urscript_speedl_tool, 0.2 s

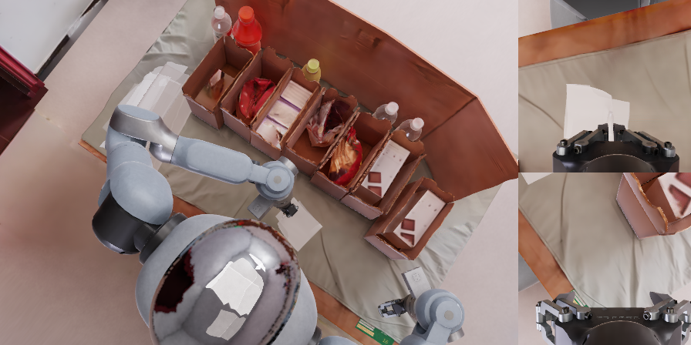R 377 1296 -100, 0 100 1, 93 0 36, 103. L 83 1388 146, 16 97 -16, -70 23 68, 8. Camera 1472, 0 98 19, 100 0 0

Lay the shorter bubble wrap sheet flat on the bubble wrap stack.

speedl(in_tool([0.000, 0.000, 0.000, 0.00, 0.00, 0.00]), a=5) # right
rq_move(0) # right
speedl(in_tool([0.000, 0.000, 0.000, 0.00, 0.00, 0.00]), a=5) # left
rq_move(255) # left
